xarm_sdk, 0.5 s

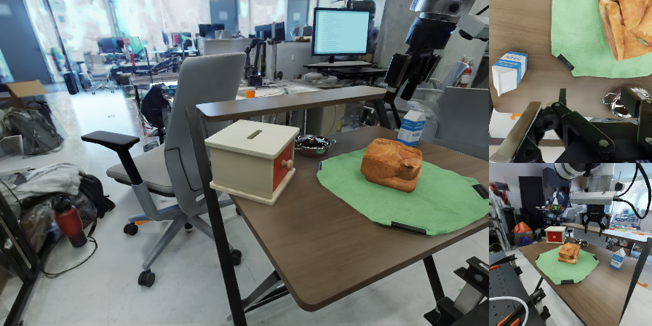R 668 -84 151, 18 6 -98, -18 98 3, 72. Camera 265 454 281, 84 -31 -46, -36 -93 -2
arm.set_servo_cartesian([667.7, -84.0, 151.0, 178.3, 10.7, -169.9])
arm.set_gripper_position(688)

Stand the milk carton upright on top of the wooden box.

arm.set_servo_cartesian([685.0, -159.6, 141.3, 178.6, 4.0, -177.9])
